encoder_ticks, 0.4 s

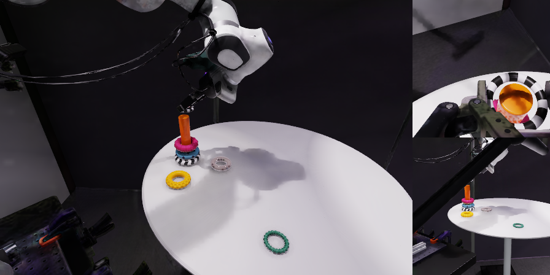R joints -2 35 -8 -85 47 89 48, 623 90 237, -25 73 -64, 95 32 0, 58. Camera 180 -472 501, 61 63 -48, 71 -70 -1
2021,2450,1955,1076,2583,3066,2597,58

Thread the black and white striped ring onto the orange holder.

2033,2473,1964,1088,2593,3086,2603,18
